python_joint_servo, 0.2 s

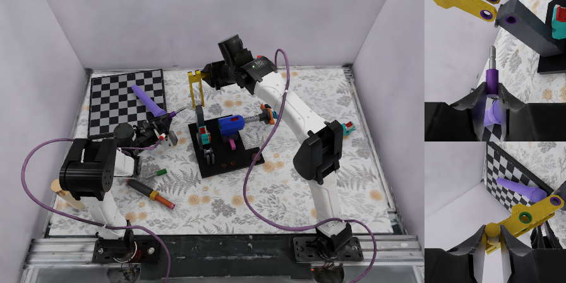R joints 34 124 129 -46 3 103, 483 53 269, 66 37 -66, -65 -17 -74, 17. L joints -3 104 30 70 44 57, 417 189 128, 68 -73 -5, -46 -38 -80, 16. Camera -181 24 963, 51 2 -86, 0 -100 -2
right.servo_j([0.593, 2.171, 2.247, -0.794, 0.053, 1.804])
right.gripper.move(0.017)
left.servo_j([-0.045, 1.818, 0.516, 1.225, 0.776, 0.987])
left.gripper.move(0.016)

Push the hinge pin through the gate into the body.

right.servo_j([0.598, 2.158, 2.236, -0.799, 0.065, 1.809])
right.gripper.move(0.001)
left.servo_j([0.002, 1.854, 0.532, 1.199, 1.015, 1.330])
left.gripper.move(0.000)
